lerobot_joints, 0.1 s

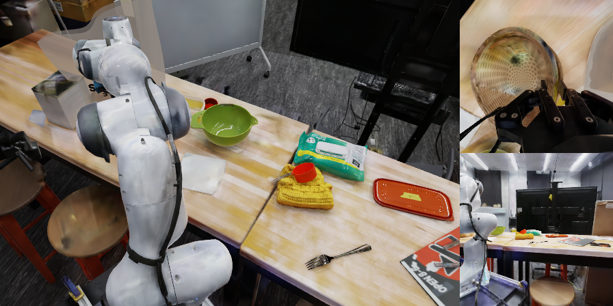R joints 65 29 1 -82 3 110 87, 274 638 78, -8 0 -100, 38 92 -3, 28. Camera -107 -268 828, 49 49 -72, 72 -69 2
{"j1.pos": 64.9, "j2.pos": 29.3, "j3.pos": 0.8, "j4.pos": -82.2, "j5.pos": 3.0, "j6.pos": 109.9, "j7.pos": 86.8, "grip.pos": 31}

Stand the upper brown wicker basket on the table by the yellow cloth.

{"j1.pos": 64.8, "j2.pos": 29.6, "j3.pos": 0.8, "j4.pos": -81.8, "j5.pos": 3.1, "j6.pos": 109.8, "j7.pos": 86.7, "grip.pos": 28}
